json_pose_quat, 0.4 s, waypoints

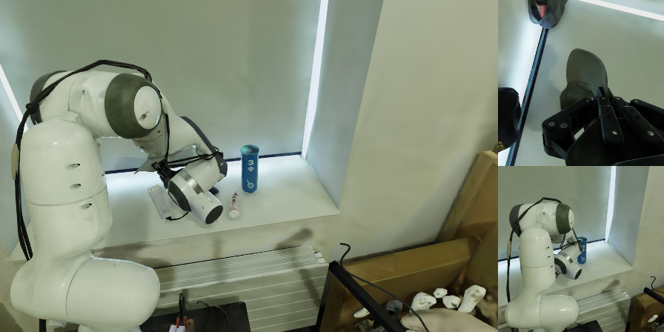R 574 -59 248, 84 55 3, -12 13 98, 4. Camera -376 -222 835, 82 -15 -54, -18 -98 0
{"arm": {"position": [0.574, -0.059, 0.248], "rotation": [0.394, 0.277, 0.639, 0.600], "gripper": 0.004}}

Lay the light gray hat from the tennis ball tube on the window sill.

{"arm": {"position": [0.576, 0.114, 0.218], "rotation": [0.305, 0.298, 0.648, 0.631], "gripper": 0.000}}
